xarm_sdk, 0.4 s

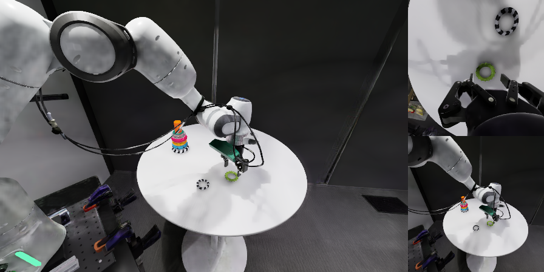R 672 -175 44, 0 1 -100, 9 100 1, 78. Camera 198 -488 544, 59 64 -49, 73 -68 0
arm.set_servo_cartesian([671.7, -174.9, 43.9, 179.5, -0.2, 174.8])
arm.set_gripper_position(760)

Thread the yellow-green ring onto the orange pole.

arm.set_servo_cartesian([671.9, -173.6, 25.0, 179.6, -0.4, 174.8])
arm.set_gripper_position(761)
